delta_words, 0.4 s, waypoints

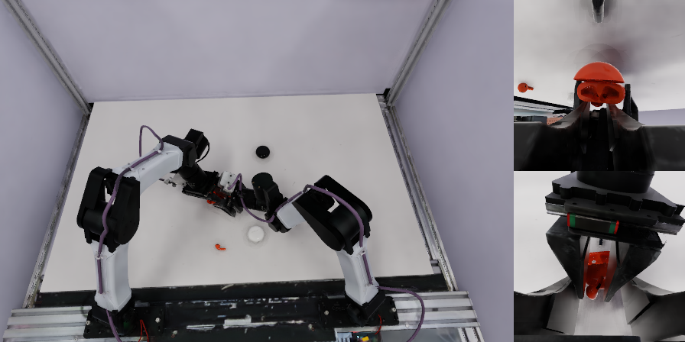R -117 876 417, -93 24 29, 26 -13 96, 49. L -107 870 408, 35 93 -13, 38 -1 92, 22. Camera 918, 0 86 50, 100 0 0

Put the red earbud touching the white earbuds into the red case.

R close 42 L down 1 tipaway 0 close 3
